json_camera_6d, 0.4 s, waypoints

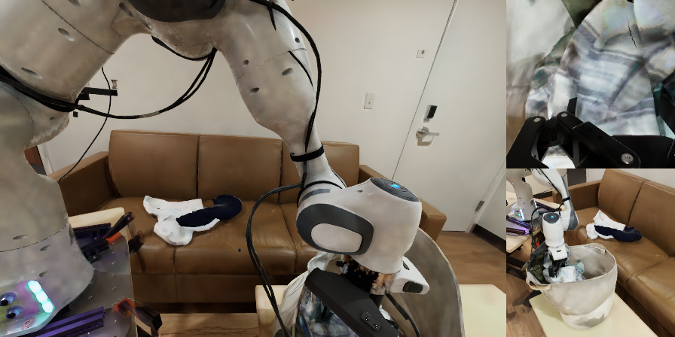R 192 349 429, -7 93 35, -62 -32 72, 85. Camera 722, 7 -93 -36
{"arm": {"position": [0.192, 0.349, 0.429], "rotation": [-0.779, 0.167, -0.604, -0.622, -0.317, 0.716], "gripper": 0.085}}

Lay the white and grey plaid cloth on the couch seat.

{"arm": {"position": [0.192, 0.350, 0.430], "rotation": [-0.775, 0.172, -0.608, -0.627, -0.328, 0.707], "gripper": 0.024}}
